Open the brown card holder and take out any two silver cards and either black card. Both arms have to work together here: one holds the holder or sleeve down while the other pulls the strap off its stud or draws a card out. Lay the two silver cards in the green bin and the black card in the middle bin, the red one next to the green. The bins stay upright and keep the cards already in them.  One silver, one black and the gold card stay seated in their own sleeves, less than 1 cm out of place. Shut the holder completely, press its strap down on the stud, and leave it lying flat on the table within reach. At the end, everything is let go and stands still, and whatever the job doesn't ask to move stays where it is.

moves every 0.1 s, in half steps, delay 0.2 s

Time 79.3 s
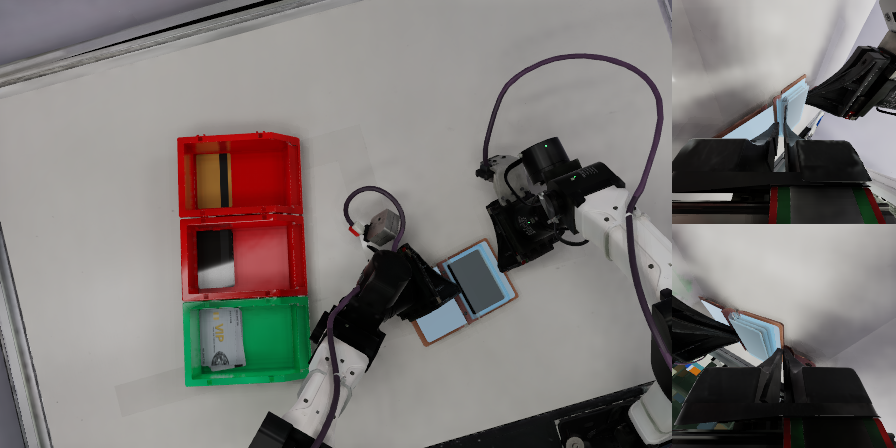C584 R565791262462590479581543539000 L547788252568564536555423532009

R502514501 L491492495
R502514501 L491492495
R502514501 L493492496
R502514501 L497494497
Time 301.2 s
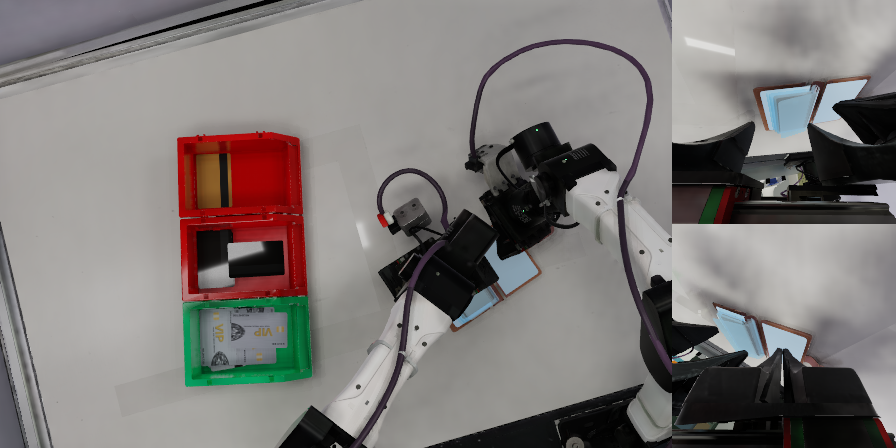C584 R564791266466591477576541550000 L546786250516598510583482553086

R506522487 L505500505
R506522487 L505500505
R506522487 L505500505
R506522487 L505500503
R506522487 L505500503
R506522487 L505500505
R506522487 L505500505
R506522487 L505500505
R506522487 L505500505
R506522487 L503502503
R506522487
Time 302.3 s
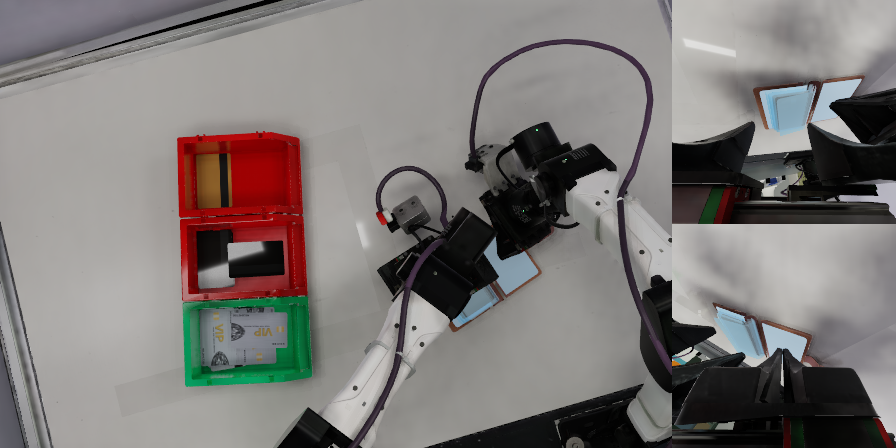C584 R564791266466591477576541549000 L546784250516598511583480553086

R506522487 L500504500
R506522487 L501504498
R506522487 L499504498
R506522487 L499504498
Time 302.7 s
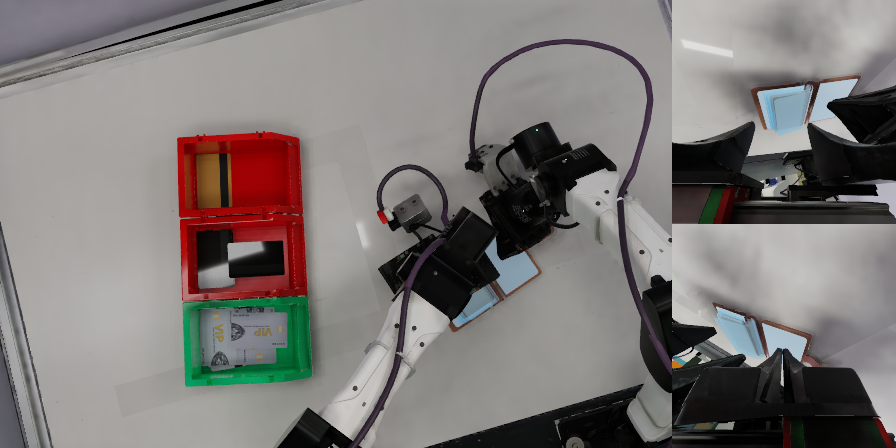C584 R564791266466591477576541549000 L546784251517598511582479553086

R506522487 L501504498
R506522487 L499514498
R506522487 L498522499497500503500
R506522487 L498528499
R506522487 L495534497497498505500
R506522487 L495538497497498505500
R506522487 L495542497497498505500
R506522487 L493546496495498505500
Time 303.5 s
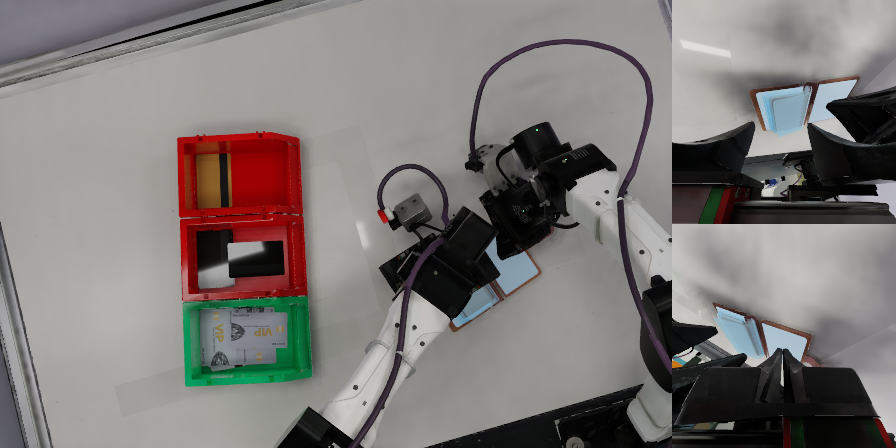C584 R564791266466591477576541549000 L547785251517598512582479553086

R506522487 L490552491492498506500
R506522487 L489550489492498508500
R506522487 L487544488492498508500
R506522487 L487536488492498506500
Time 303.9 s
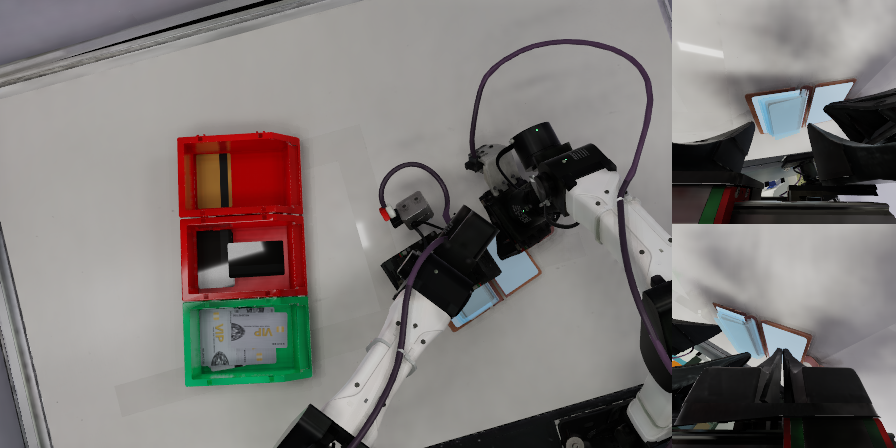C584 R564791266466591477576541549000 L547786253518597513582478552086

R506522487 L489532489494498507500
R506522487 L489532489494498507500
R506522487 L487532488494498507500
R506522487 L489530489494498507500
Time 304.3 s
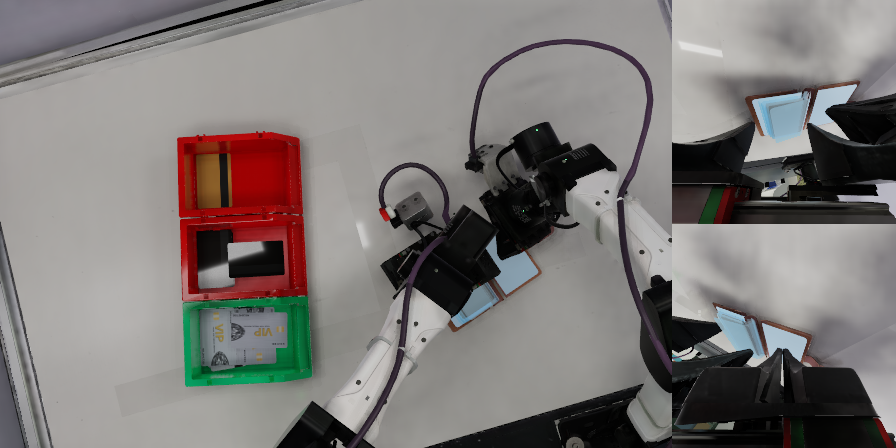C584 R564791266466591477576541549000 L547787252518598513582478552086

R506522487 L492522492495498505500
R506522487 L493518494497498505500
R506522487 L493518494
R506522487 L493518494
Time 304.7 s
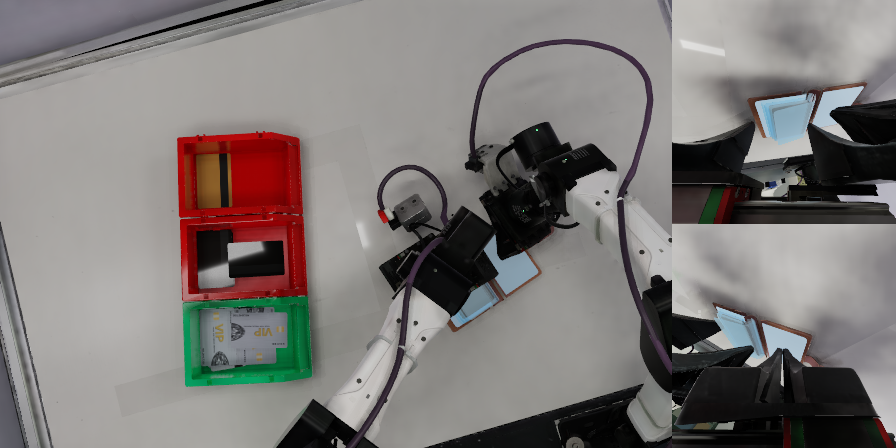C584 R564791266466591477576541549000 L547789252517598511582479553086

R506522487 L493518494
R506522487 L493518494
R506522487 L493518494
R506522487 L493518494
R506522487 L493518494
R506522487 L493518494
R506522487 L493518494
R506522487 L497518497495500505500
R506522487 L501516498494500507500
R506522487 L506516502494500507500
R506522487 L507514504494500507500
R506522487 L510512503496498507500
R506522487 L511512505
R506522487 L512510508
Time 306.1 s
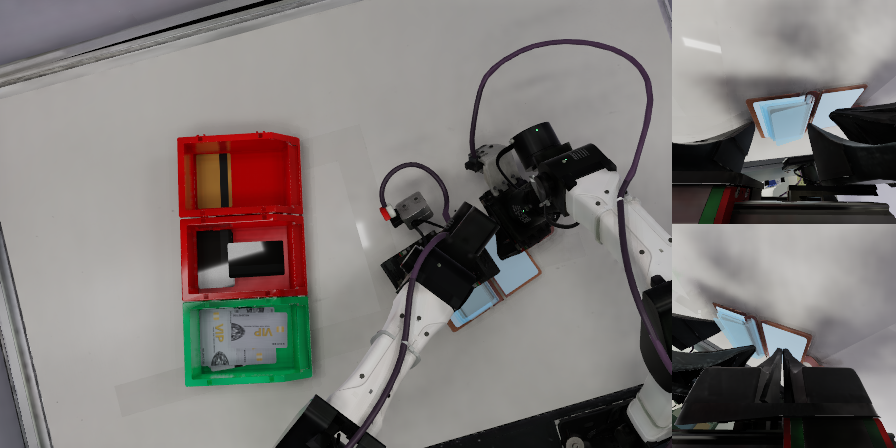C584 R564791266466591477576541549000 L547789252516598509583482553086

R506522487 L512508509
R506522487 L512508508
R506522487 L511508507
R506522487 L509508505
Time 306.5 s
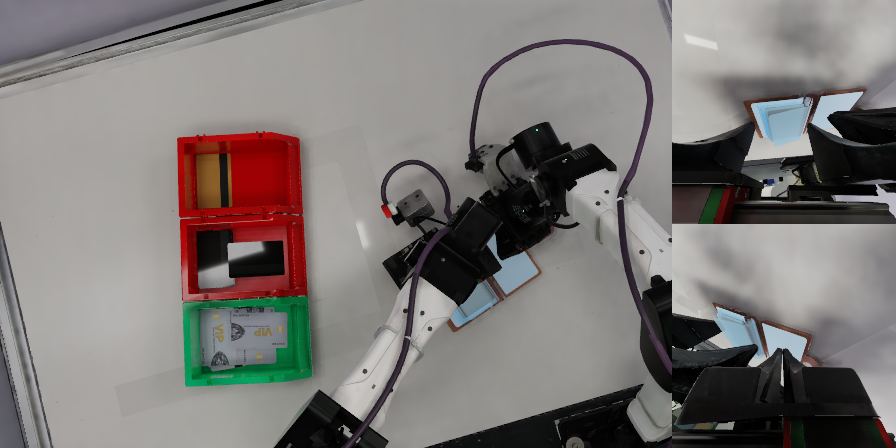C584 R564791266466591477576541549000 L548789253515599508582484554086

R506522487 L509508505
R506522487 L507508504
R506522487 L507508504
R506522487 L507508504
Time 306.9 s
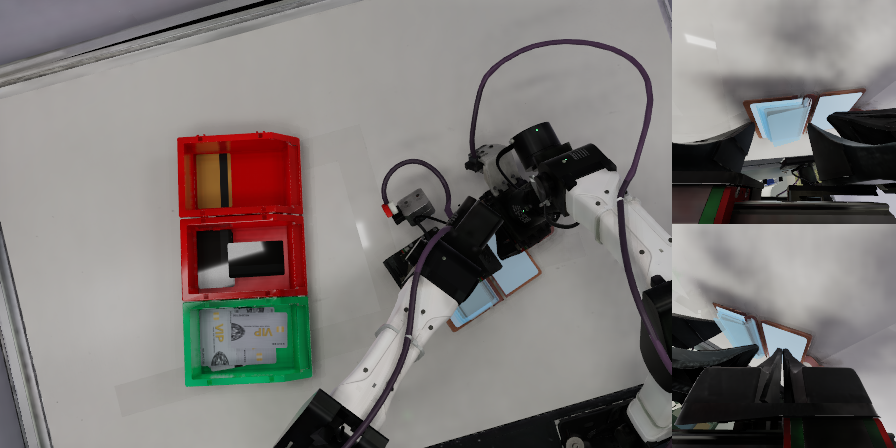C584 R564791266466591477576541549000 L548789253514599507582484555086

R506522487 L507508504
R506522487 L506508502
R506522487 L505506503
R506522487 L505506503
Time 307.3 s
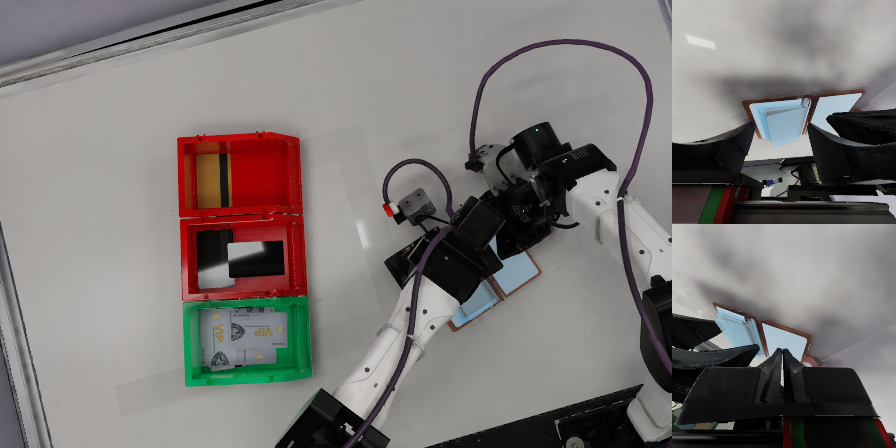C584 R564791266466591477576541549000 L548789253513599508582485555086

R506522487 L506506502
R506522487 L505506503
R506522487 L505506503
R506522487 L505506503
R506522487 L505506503
R506522487 L505506503
R506522487 L509504505503502497500
R506522487 L511500505503502495500
R506522487 L511492505506502491500
R506522487 L511484505510502486500
R506522487 L511476505513502483500
R506522487 L511468505514502479500
R506522487 L511460505515502475500
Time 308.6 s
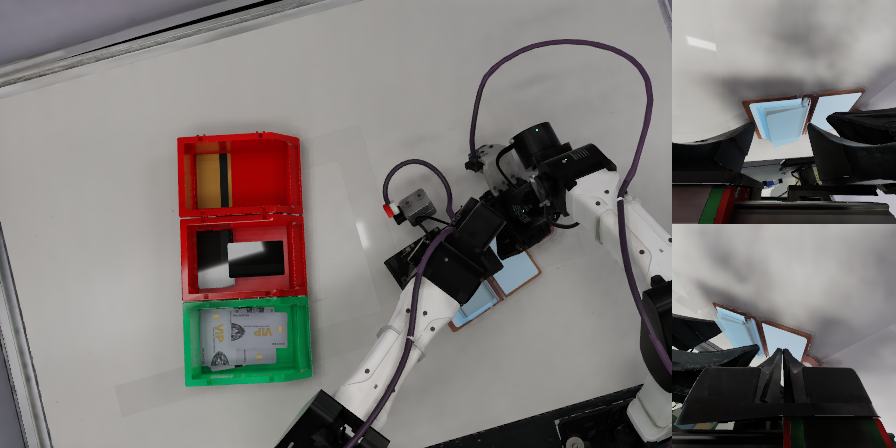C584 R564791266466591477576541549000 L548789253514599509582483554086

R506522487 L511450507519502470500
R506522487 L509440506520502466500
R506522487 L511432507521502462500
R506522487 L513426506519502462494
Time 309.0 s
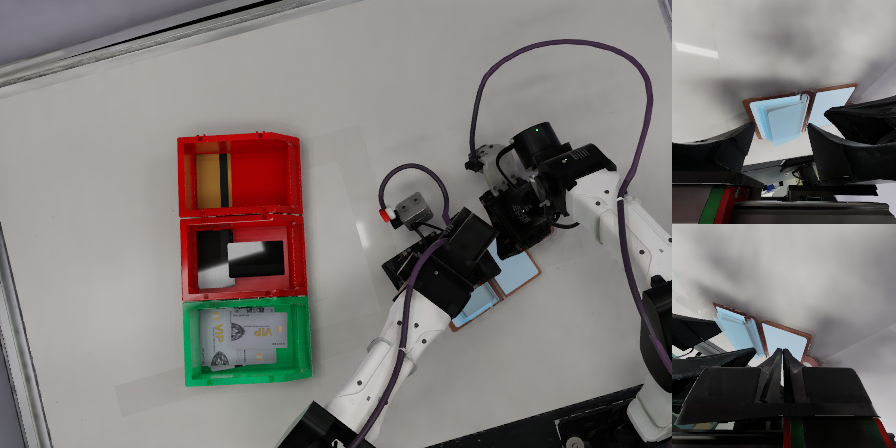C584 R564791266466591477576541549000 L548788253521596517581473553086

R506522487 L514420508519504462494
R506522487 L516414510521504460492
R506522487 L521406514524504459495
R506522487 L521408514521504462500
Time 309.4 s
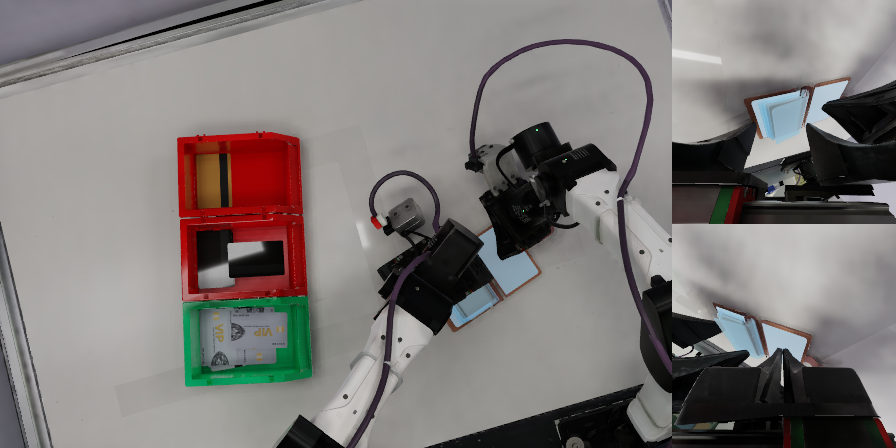C584 R564791266466591477576541549000 L547787252529593522578464551080

R506522487 L525408515519504468500
R506522487 L524410517516504471500
R506522487 L524410517516504473500
R506522487 L524410517516504473500
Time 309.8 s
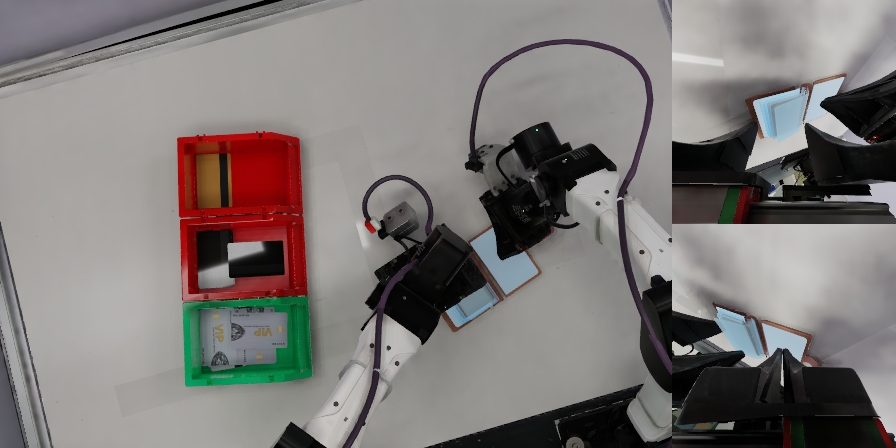C584 R564791266466591477576541549000 L547787252533591524576459550077

R506522487 L524410517516504473500
R506522487 L524414517515504475500
R506522487 L524424517514504479500
R506522487 L519446513512502485500
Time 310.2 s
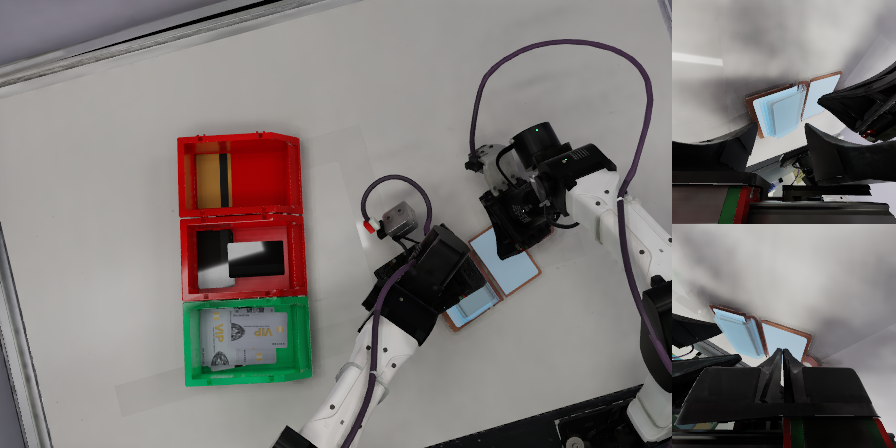C584 R564791266466591477576541549000 L547784252537590525574456550077

R506522487 L501482502
R506522487 L489512493494498507500
R506522487 L482526489491498512500
R506522487 L482528489491498512500
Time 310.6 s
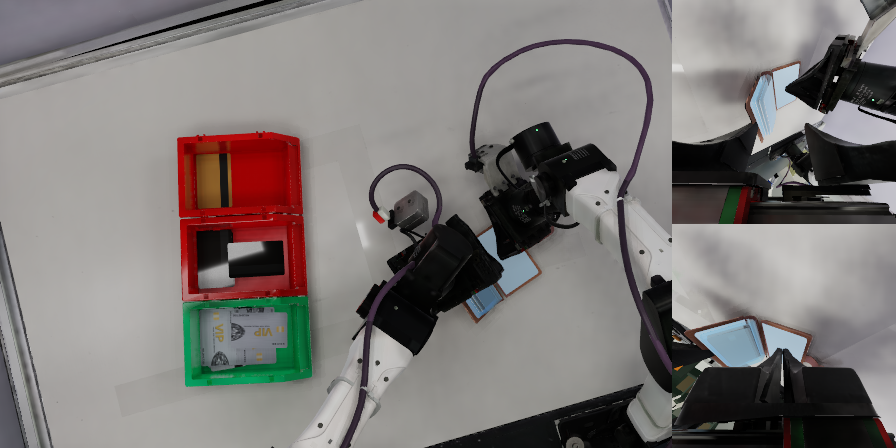C584 R564791266465591477576541549000 L553772256549581533568441543077

R506522487 L482526489491498510500
R506522487 L486522492494498509500
R506522487 L490520497496498507500
R506522487 L492516500497498505500
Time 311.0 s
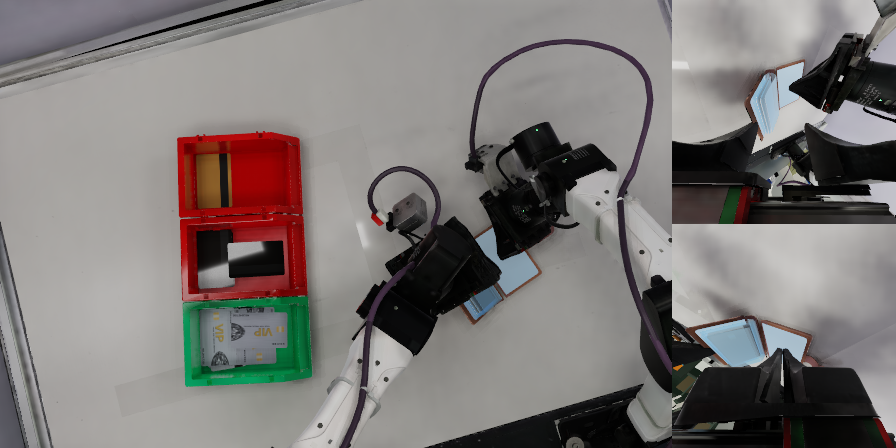C584 R564791266465591477576541549000 L552773254547583531569444545077

R506522487 L496512501
R506522487 L497510503
R506522487 L499508504
R506522487 L501504504
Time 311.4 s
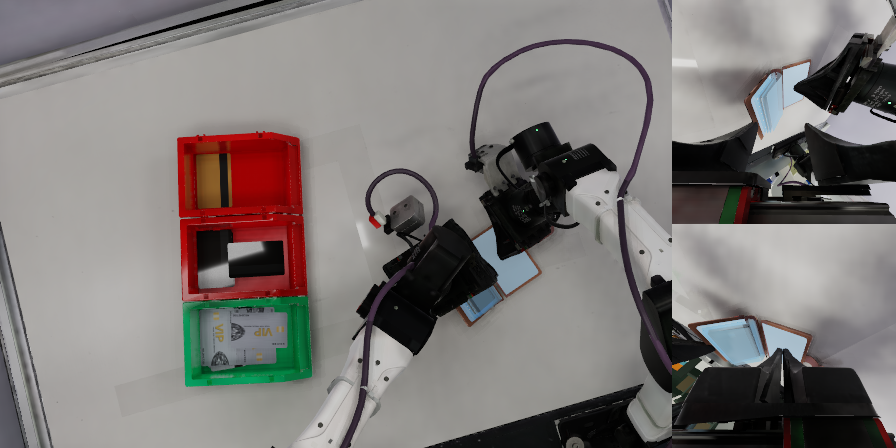C584 R564791266465591477576541549000 L551775253545584529570446546077

R506522487 L501500504
R506522487 L503496505
R506522487 L503496505
R506522487 L503496505
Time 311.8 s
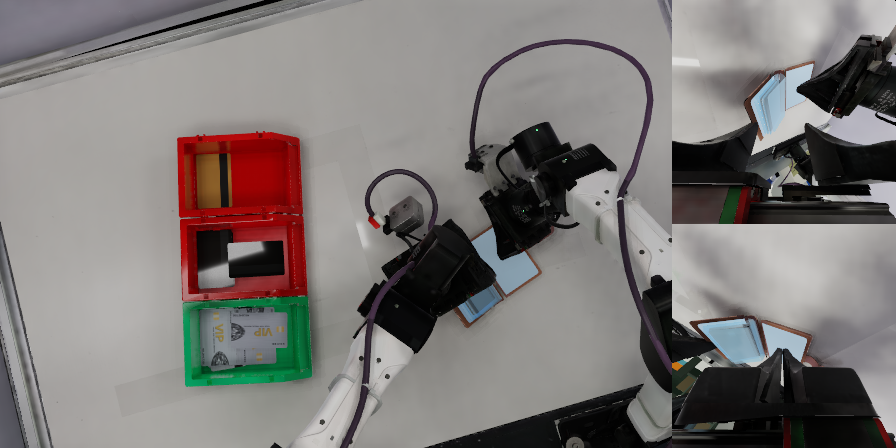C584 R564791266465591477576541549000 L550776253544585529571447547077

R506522487
R506522487
R506522487
R506522487 L505496503503500495500
R506522487 L509494506507500489500
R506522487 L516488510513502481493
R506522487 L518484509517502476493
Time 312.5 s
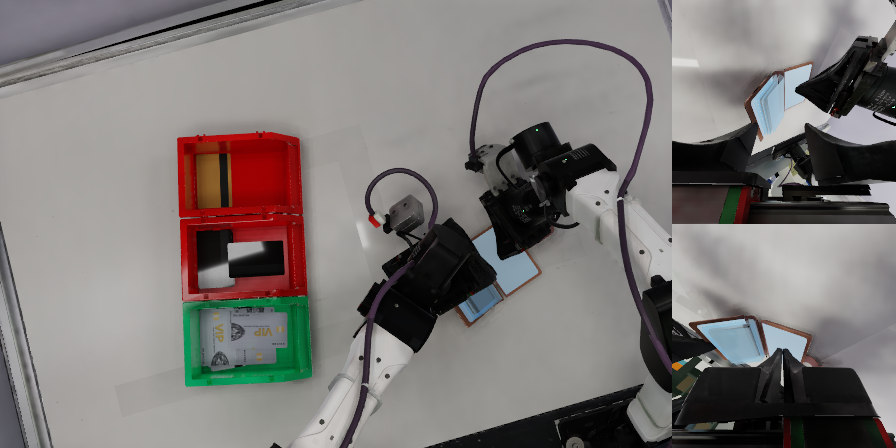C584 R564791266465591477576541549000 L551775254545584529570446547077

R516494496489500509500 L525480509515502475486
R524466504480500521500 L536464514516502473490
R521464506482498522500 L536454514515504475493
R540466519484498521500 L540462513512504480489
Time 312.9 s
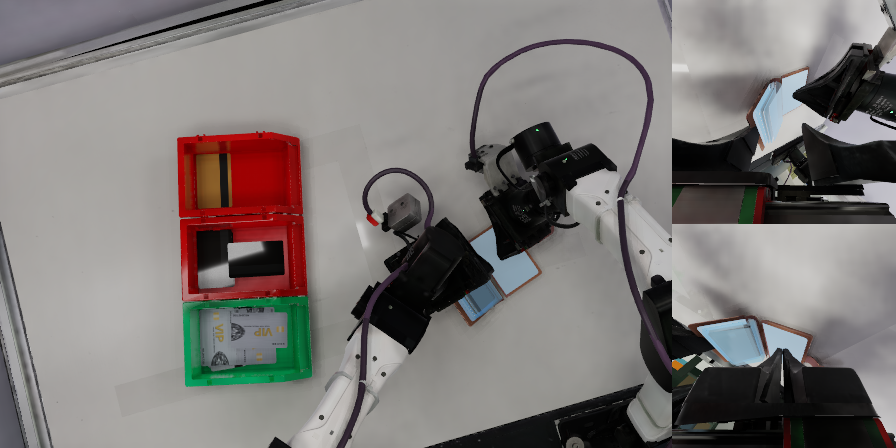C584 R565790266463590475575545548000 L552777257550579535566439544061

R545472516490494516500 L541472511506504487489
R551478518490494514500 L543480510503504490492
R541484509491494512500 L539484509502504492500
R523492498494494507500 L538494504499504496495
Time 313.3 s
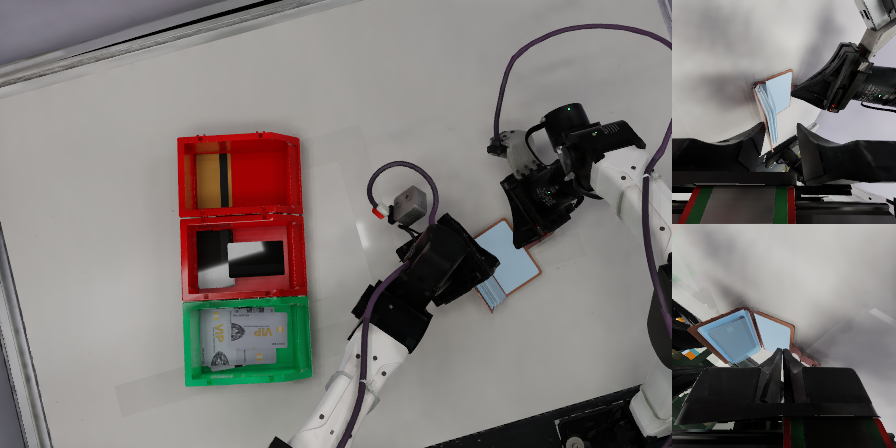C584 R571788271457586472573551545000 L555774261554575539562434542051

R506498491498492501500 L540500498499506498495
R498502491500494500500 L544502499499506498500
R496506491502494499500 L539504492496506499500
R498506491501494498500 L528506487496504501500
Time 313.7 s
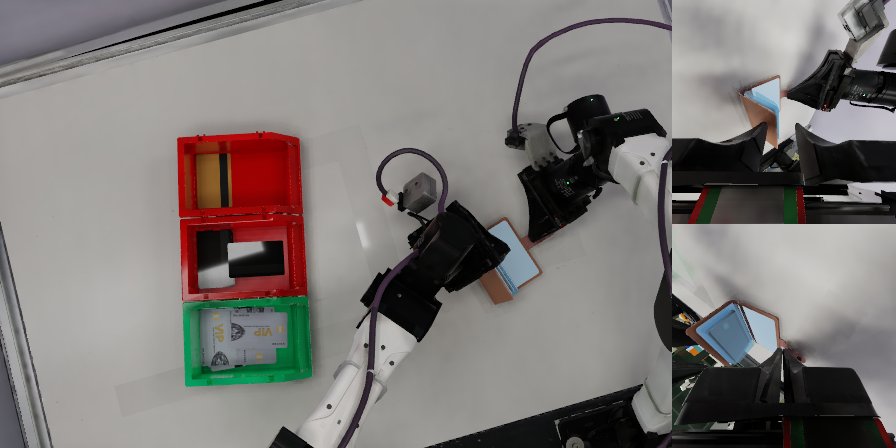C584 R576789273455584470572554543000 L559772265556572541560431540046

R499512489502496494500 L519506482496504501500
R500516492504496493500 L513506481496504501500
R502522492505496491500 L512506478496504501500
R503526495505496489500 L512506478496504501500
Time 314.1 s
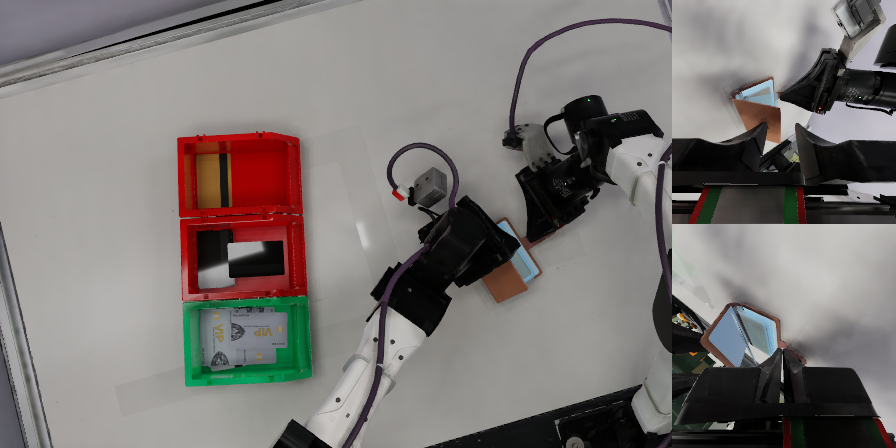C584 R575789272456584470572554544000 L562772266557572541560430540046

R507524498507498489500 L512506480496504501500
R509522498506498491500 L512506478496504501500
R509518498506496491500 L510506480496504501500
R510516501506496491500 L506504485
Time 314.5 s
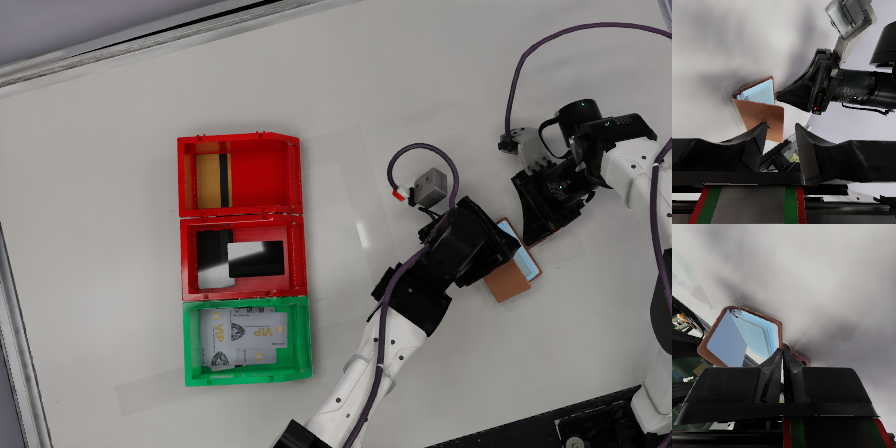C584 R574790271456584470572554543000 L563772266557572540560431540046

R512516501506496491500 L500504492
R512516501506496491500 L497502497
R512516501506494491500
R512514501506494491500
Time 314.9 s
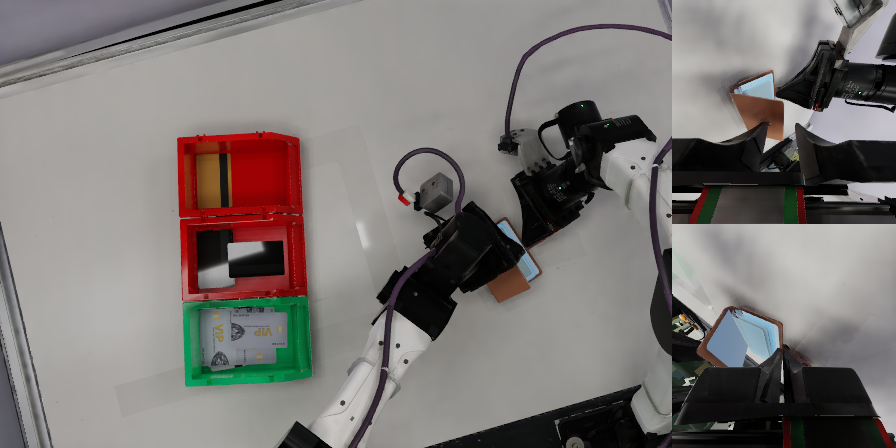C584 R574791271455584470572554543000 L564773264557573539561431540046

R512514501506494491500
R512516501506496491500
R512514501506496491500
R512514501506494491500
R512514501506494491500
R512516501505494491500
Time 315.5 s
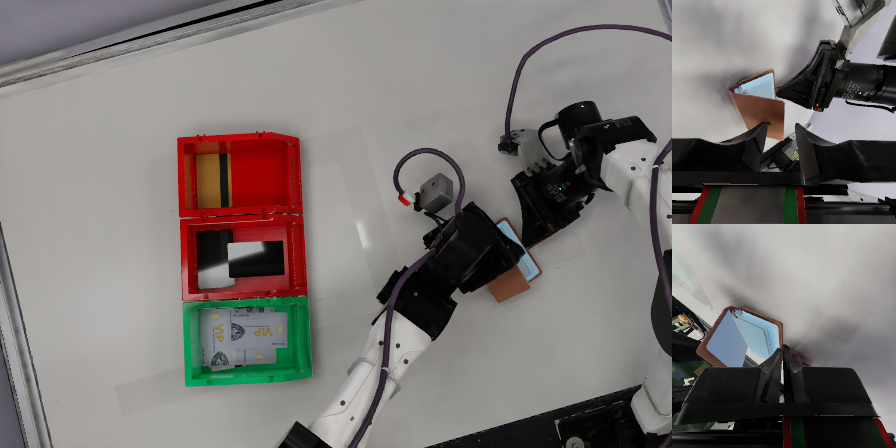C584 R574791271455584470572554543000 L564773264557573538561431540046

R512514501505494491500 L501502498500500500477
R512514501505494491500 L500502500500500500477
R512514501506494491500 L500502500500500500483
R512514503506494491500
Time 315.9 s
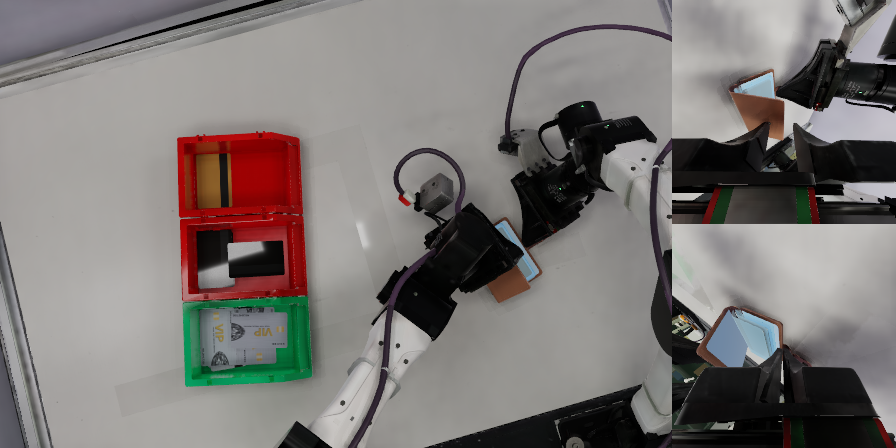C584 R574791271455584470572554543000 L564773264557573538561431540032

R512514501506494491500
R512514501505494491500
R512516501505494491500
R512514501506494491500 L500500500500500500477
R512514503506494491500 L500500500500500500477
R512514501506494491500 L500500500500500500487
